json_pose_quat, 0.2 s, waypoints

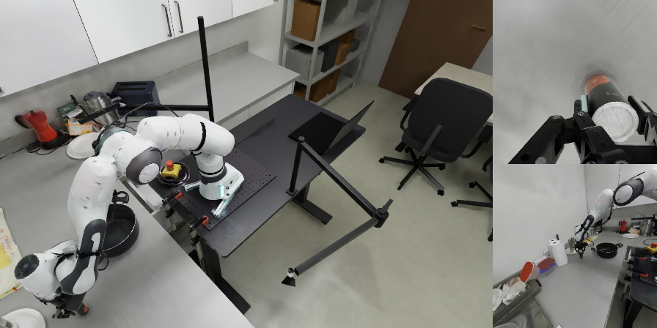R 694 13 67, 0 1 -100, 77 64 0, 41. Camera 498 707 1187, -50 -48 -72, -70 72 0
{"arm": {"position": [0.694, 0.013, 0.067], "rotation": [0.001, -0.427, -0.904, -0.002], "gripper": 0.041}}

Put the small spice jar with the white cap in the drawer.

{"arm": {"position": [0.689, 0.008, 0.140], "rotation": [0.000, -0.429, -0.903, -0.001], "gripper": 0.001}}
